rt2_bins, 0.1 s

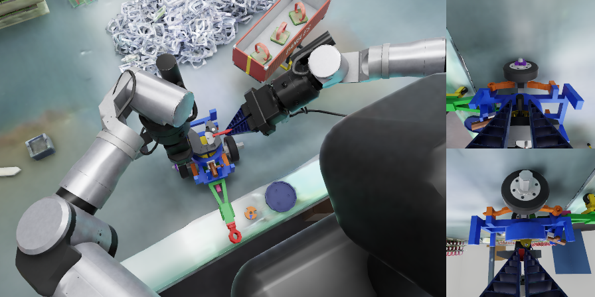R 385 -25 132, 11 77 -63, -99 16 3, 7. L 396 97 123, -2 -2 -100, 99 -16 -2, 26. Camera 92 151 918, 31 -17 -94, -48 -88 0

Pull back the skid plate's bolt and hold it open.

0 128 128 128 128 128 128 255 129 129 137 128 128 128 188
